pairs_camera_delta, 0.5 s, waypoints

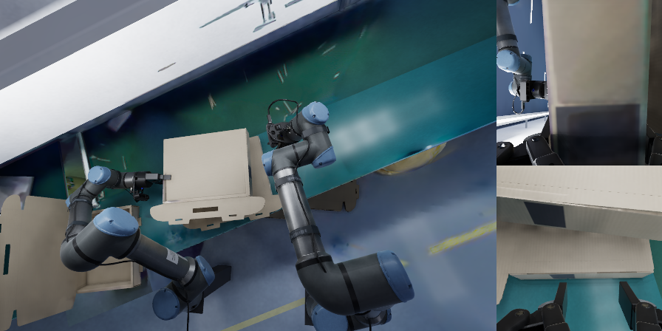R 95 -64 1131, -38 31 87, -20 -95 25, 49. L -328 59 1243, 98 -3 -18, 18 23 96, 69. Camera 1323, -18 -22 -96

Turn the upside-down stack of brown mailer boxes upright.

R: position x=+0 y=+0 z=+0 grip=+1 | L: position x=+9 y=+12 z=+66 rotation rx=+1.8 ry=+2.1 rz=+9.3 grip=-40
